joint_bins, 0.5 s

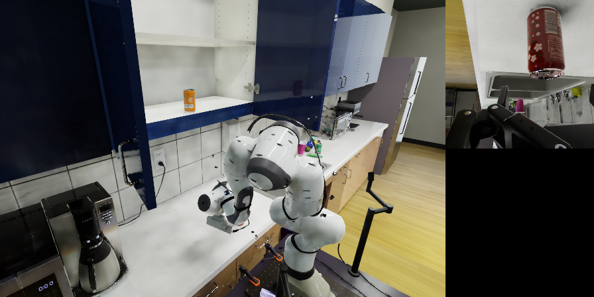R joints -79 -27 91 -156 -52 144 133, 402 -97 142, 17 -79 -59, 97 22 -2, 88. Camera -258 683 888, 65 -67 -37, -72 -70 0

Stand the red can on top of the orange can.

110 122 146 130 128 133 138 255
